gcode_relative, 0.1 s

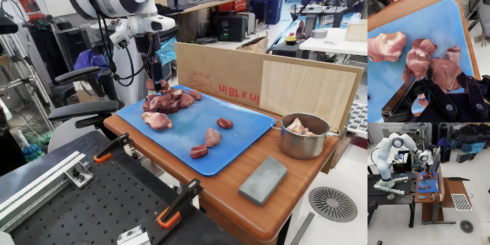R 537 241 79, -3 -2 -100, 34 94 -2, 51. Camera 169 -349 358, 52 66 -54, 73 -67 -11

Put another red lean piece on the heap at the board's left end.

G91 G1 X-0.1 Y0.2 Z-1.6 A0.0 B0.0 C0.0 S12.5
